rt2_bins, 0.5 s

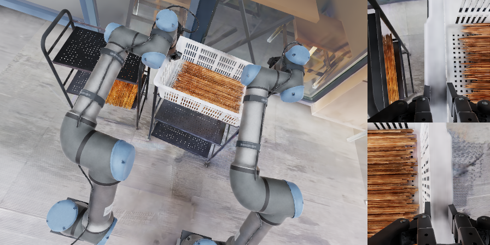R 725 -363 767, 20 -2 -98, -8 -100 1, 22. L 758 112 765, 40 -3 -91, -8 -100 0, 22. Camera 3 3 1496, 51 -6 -86, 23 -95 20

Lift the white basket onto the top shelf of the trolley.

0 128 128 128 128 128 130 149 128 128 129 128 128 128 150
